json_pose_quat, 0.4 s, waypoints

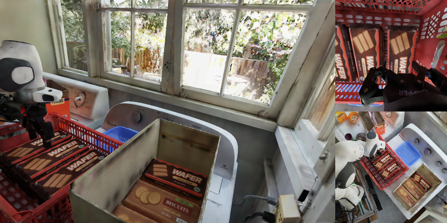R 323 274 92, -1 -1 -100, -27 96 -1, 88. Camera 240 -392 482, 70 60 -38, 68 -73 11
{"arm": {"position": [0.323, 0.274, 0.092], "rotation": [0.004, 0.135, -0.991, 0.006], "gripper": 0.088}}

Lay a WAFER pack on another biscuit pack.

{"arm": {"position": [0.326, 0.276, 0.083], "rotation": [0.000, 0.134, -0.991, -0.001]}}
